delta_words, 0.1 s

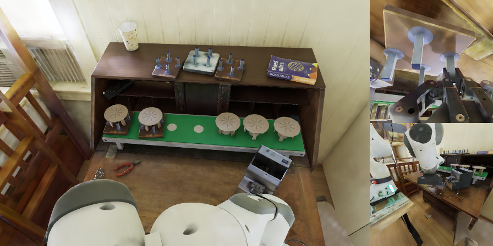R 109 864 262, -34 74 58, -87 -1 -50, 13. Camera 947, -3 77 63, 100 4 0

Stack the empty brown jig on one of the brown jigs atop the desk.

R left 4 up 61 away 3 tipaway 0 close 13
